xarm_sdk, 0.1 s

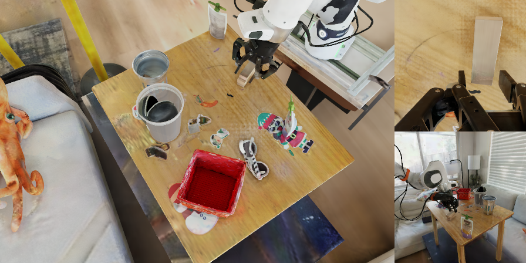R 513 9 46, 21 -14 -97, -25 95 -19, 46. Camera 985 340 775, -30 -35 -89, -75 66 -1
arm.set_servo_cartesian([512.6, 8.5, 46.1, -168.7, 9.6, -163.4])
arm.set_gripper_position(447)

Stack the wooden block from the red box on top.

arm.set_servo_cartesian([512.6, 9.1, 68.9, -169.0, 9.6, -163.4])
arm.set_gripper_position(448)
